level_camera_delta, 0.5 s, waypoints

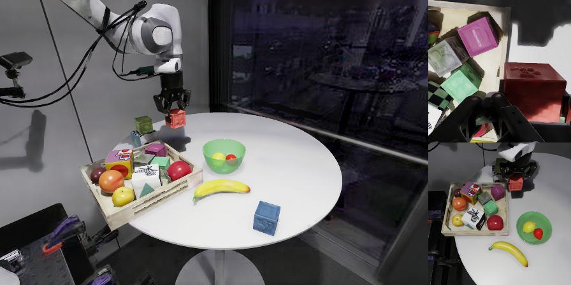R -145 290 732, -1 100 -1, 72 2 69, 49. Camera 457, 0 47 88, 100 1 0

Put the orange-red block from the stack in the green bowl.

R673546407501499499482
